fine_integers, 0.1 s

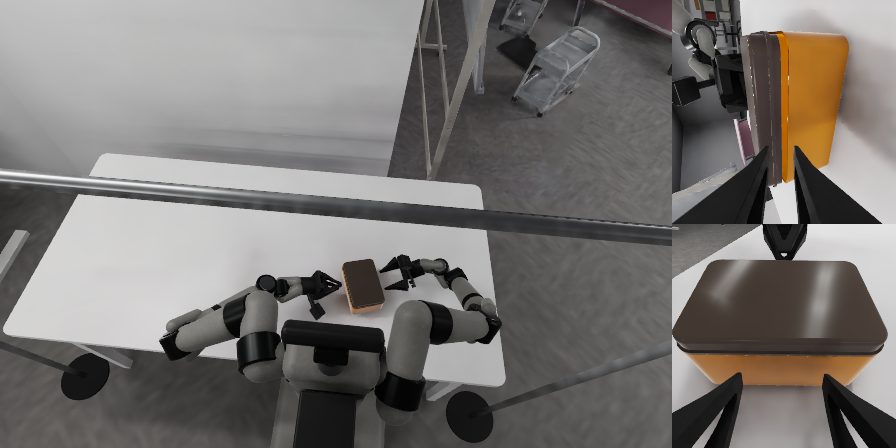R 366 -154 54, -27 88 -38, 96 30 0, 62. L 314 9 82, 26 -87 -41, -12 40 -91, 19. Camera -191 -10 1275, 53 3 -85, 9 -100 2
36576,-15378,5355,-12184,-16515,-8178,6181,31426,938,8240,-3589,24894,-16059,1875

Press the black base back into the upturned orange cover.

36443,-15401,5333,-12180,-16486,-8203,6271,31386,701,8424,-3600,24768,-16255,1796
